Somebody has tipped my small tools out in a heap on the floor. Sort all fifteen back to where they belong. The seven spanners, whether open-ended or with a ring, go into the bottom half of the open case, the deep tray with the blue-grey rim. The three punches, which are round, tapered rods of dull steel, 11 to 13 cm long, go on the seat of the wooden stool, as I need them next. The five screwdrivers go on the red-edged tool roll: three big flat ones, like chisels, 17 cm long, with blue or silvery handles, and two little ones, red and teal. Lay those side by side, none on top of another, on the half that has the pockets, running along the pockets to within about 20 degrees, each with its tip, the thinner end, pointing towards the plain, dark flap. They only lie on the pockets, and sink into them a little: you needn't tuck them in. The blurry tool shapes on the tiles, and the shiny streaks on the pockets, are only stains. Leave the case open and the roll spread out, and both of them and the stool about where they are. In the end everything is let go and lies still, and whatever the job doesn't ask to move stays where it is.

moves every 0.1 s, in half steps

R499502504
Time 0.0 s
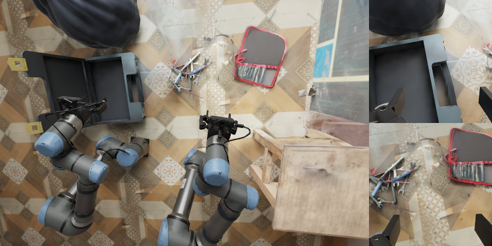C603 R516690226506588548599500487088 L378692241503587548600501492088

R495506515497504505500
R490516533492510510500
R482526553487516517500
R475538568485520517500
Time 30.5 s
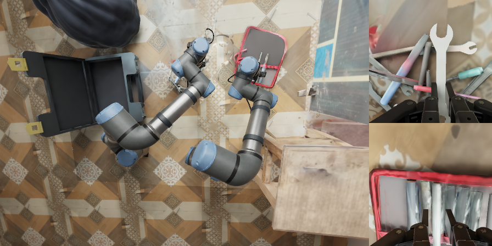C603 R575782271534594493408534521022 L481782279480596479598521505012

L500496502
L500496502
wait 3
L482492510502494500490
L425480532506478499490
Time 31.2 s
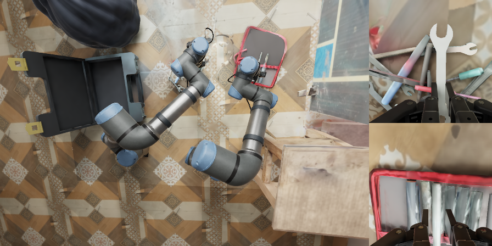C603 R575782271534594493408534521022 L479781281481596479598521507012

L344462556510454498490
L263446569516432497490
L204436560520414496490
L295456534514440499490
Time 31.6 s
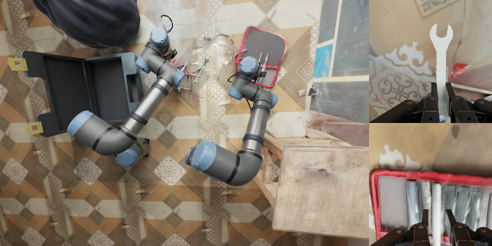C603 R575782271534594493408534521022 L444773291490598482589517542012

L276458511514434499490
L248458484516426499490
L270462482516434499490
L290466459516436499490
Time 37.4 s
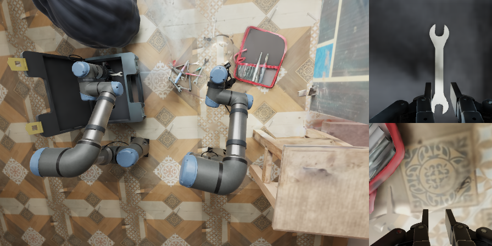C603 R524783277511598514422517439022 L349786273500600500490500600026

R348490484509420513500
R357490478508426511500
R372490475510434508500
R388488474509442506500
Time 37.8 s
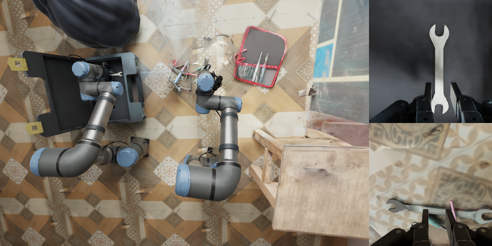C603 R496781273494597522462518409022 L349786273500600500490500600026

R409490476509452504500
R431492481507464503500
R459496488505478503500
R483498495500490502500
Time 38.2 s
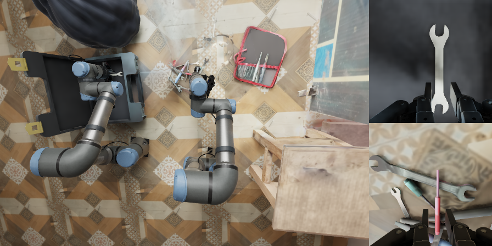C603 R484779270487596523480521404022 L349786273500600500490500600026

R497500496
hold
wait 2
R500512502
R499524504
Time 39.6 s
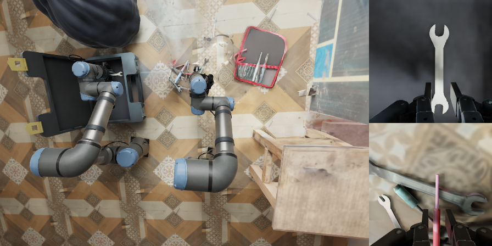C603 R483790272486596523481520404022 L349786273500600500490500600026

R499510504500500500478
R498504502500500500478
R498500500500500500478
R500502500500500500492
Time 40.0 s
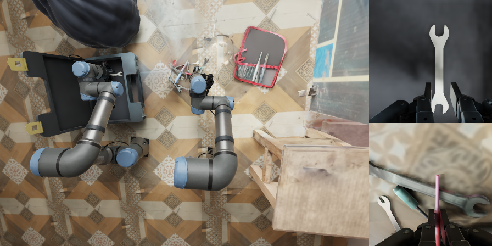C603 R483791273486596523482520404009 L349786273500600500490500600026

R500502500500500500492
R500500500500500500492
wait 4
R501490496
R503478493
R505466493
R505472495
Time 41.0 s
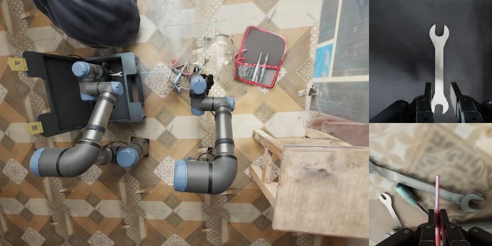C603 R483788271486596523482520404009 L349786273500600500490500600026

R504472497
R502472500
R500470502
R501480504
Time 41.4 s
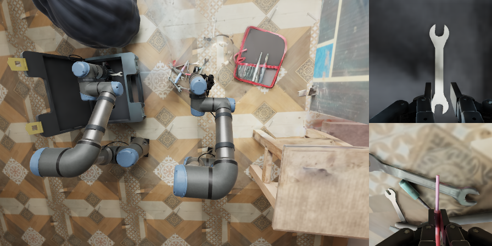C603 R483784271487596523481520404009 L349786273500600500490500600026

R501490504
R500496502
R500496502
hold
hold
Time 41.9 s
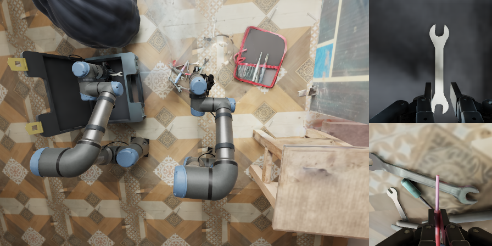C603 R483783271486596523482520404009 L349786273500600500490500600026

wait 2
R520502510500498498492
R577504529496498491492
R658510551490496482492
R730512559483494475492
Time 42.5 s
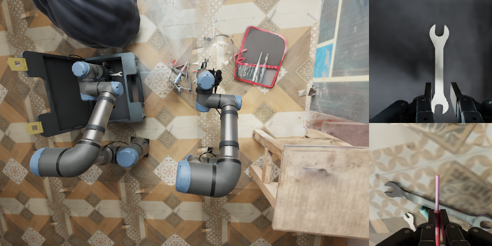C603 R501783277493598520485518403009 L349786273500600500490500600026

R775512548477490476492
R791508524473488479492
R775506499472488483492
R727504482475490489492
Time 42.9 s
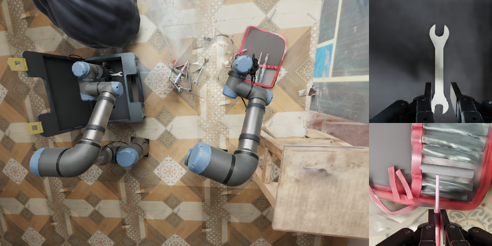C603 R551784281505600504493504400009 L349786273500600500490500600026

R649502480482494493492
R567502488491498498492
R515504495
R500504498
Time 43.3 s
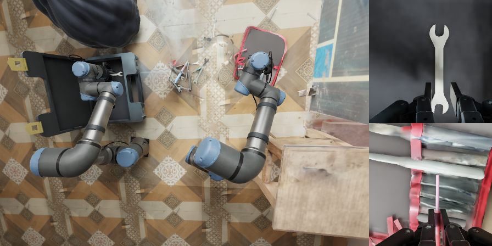C603 R564784279507600499495499400009 L349786273500600500490500600026

R500504498
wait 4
R500502500498460500492
R500500500494420501492
R500500500492388502492
R498500500492390502492
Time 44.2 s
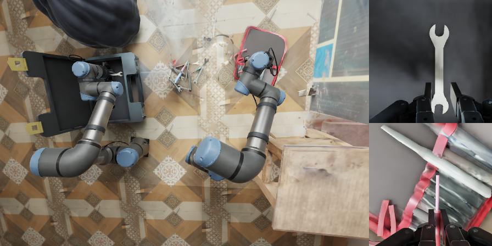C603 R564785279506600498541496409009 L349786273500600500490500600026

R498500500494390501492
R498500502494390501492
R498500500492388502492
R498498502492388502492
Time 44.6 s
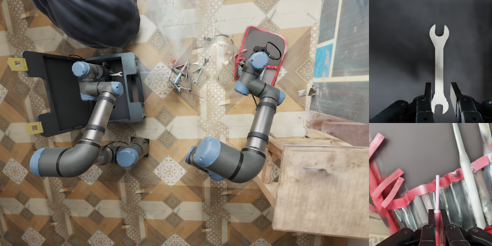C603 R564785279507600498590493457009 L349786273500600500490500600026

R498510502496428501492
R500522502498470500492
R498532500
R498530500
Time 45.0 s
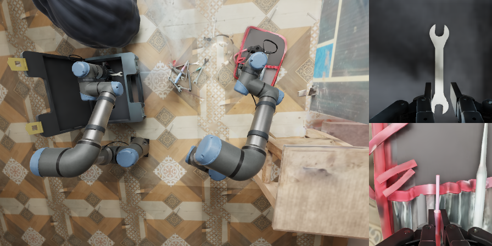C603 R564788279507600498597493477009 L349786273500600500490500600026

R498526500
R498522500
R500514500500500500514
R500506500500500500511
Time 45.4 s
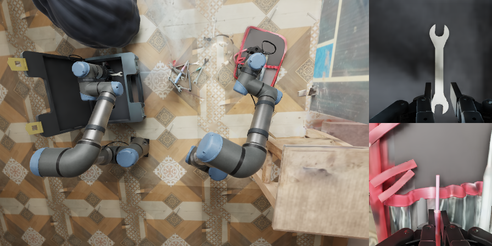C603 R564792279507600498597493477009 L349786273500600500490500600026

R500500502500500500511
hold
hold
hold
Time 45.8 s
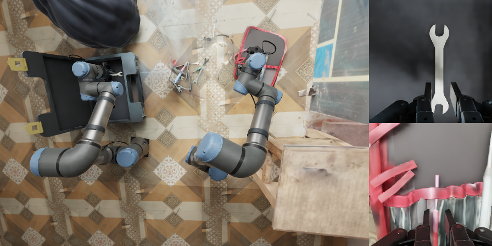C603 R564792279507600498597493477020 L349786273500600500490500600026

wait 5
R498488500500500500507
R498476500500500500507
R496466501500500500507
R498464500
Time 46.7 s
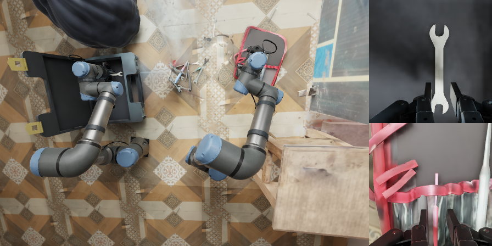C603 R564788279506600498597493477027 L349786273500600500490500600026

R496464501
R498464500
R498476502
R500488502
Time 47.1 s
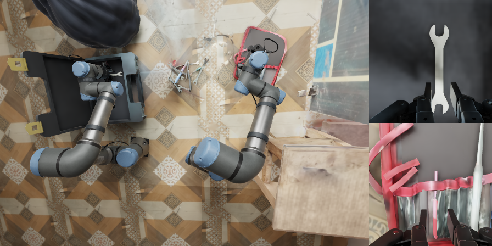C603 R563784279507600498597493477027 L349786273500600500490500600026

hold
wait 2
R478498500500496500500
R419496502500490498500
R334494499499482494500
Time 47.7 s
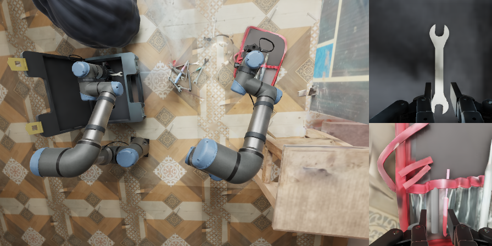C603 R555783280507600498598492481027 L349786273500600500490500600026

R263492487498476490500
R221490463498470488500
R209490435497466486500
R224490409500466488500
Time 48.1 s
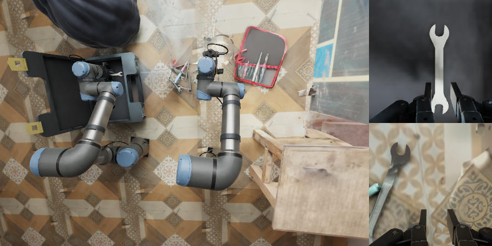C603 R506781272515599499599485500027 L349786273500600500490500600026

R261492398502470487500
R317492405504476491500
R384496434503484493500
R450498467502492498500
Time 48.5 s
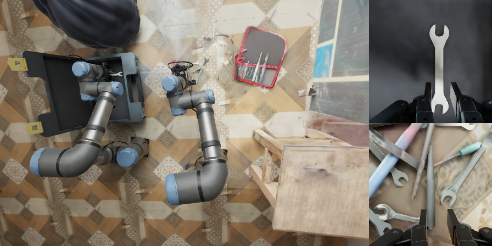C603 R476780258520598503597480513027 L349786273500600500490500600026

R488500490
hold
hold
hold
R504512501
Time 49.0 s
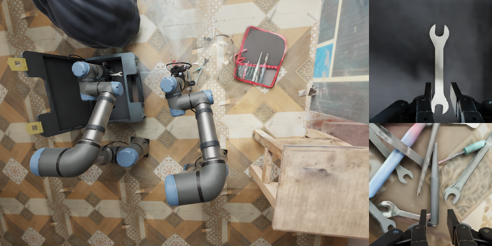C603 R475780257520598503597479513027 L349786273500600500490500600026

R506524501
R508534500
R506536501
R506534501
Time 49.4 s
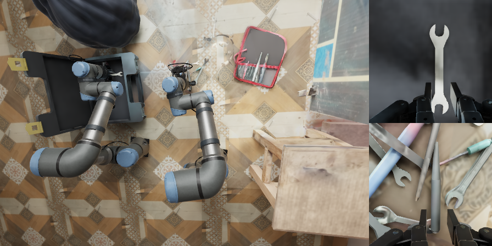C603 R476785257520598503597479514027 L349786273500600500490500600026

R506534501
R508530500
R508528500
R506524501
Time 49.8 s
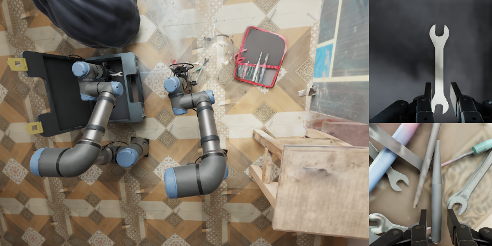C603 R477790257520598503597479514027 L349786273500600500490500600026

R504516499500502500473
R502508500500502500473
R502504500500502500474
R500502500498500500486
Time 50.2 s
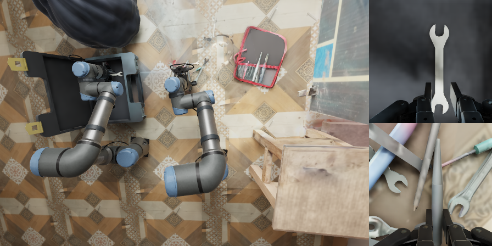C603 R477792257520598503597479513014 L349786273500600500490500600026

R500502500498500500486
R500502500498500500486
hold
hold
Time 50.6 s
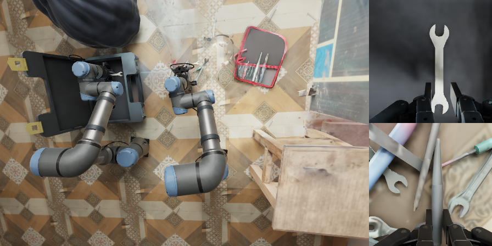C603 R477792257520598502597480513014 L349786273500600500490500600026

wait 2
R498490498
R496478499
R493468497
R492472502
R494472501
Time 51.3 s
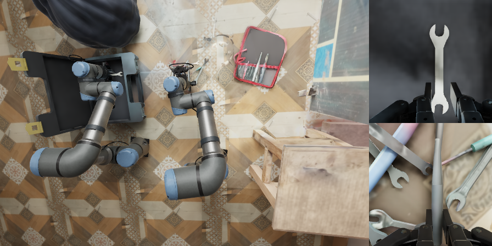C603 R477788257520598502597480513014 L349786273500600500490500600026

R496468503
R498468500
R498480500
R498492500
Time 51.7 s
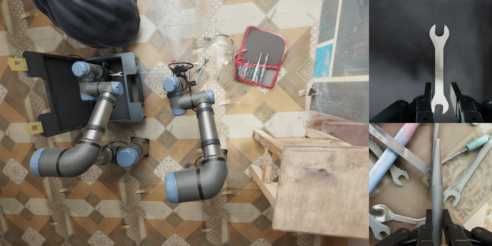C603 R477784257520598502597480513014 L349786273500600500490500600026

R498496502
R498496502
hold
hold
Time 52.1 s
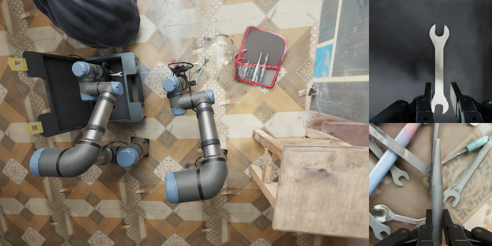C603 R476783257520598502597480513014 L349786273500600500490500600026

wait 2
R505494505502504500490
R524476518502514502490
R553448538502528502490
R587418556503544504490
R616388566505558505490
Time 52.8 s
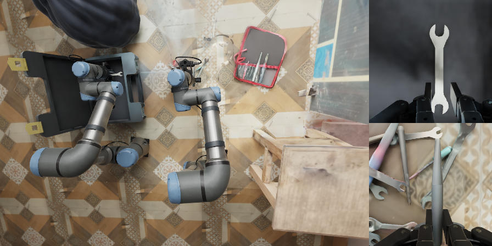C603 R486773264519598500598481494014 L349786273500600500490500600026

R646362564507570507490
R672336553507580507490
R694316532509588506490
R708298507509594506490
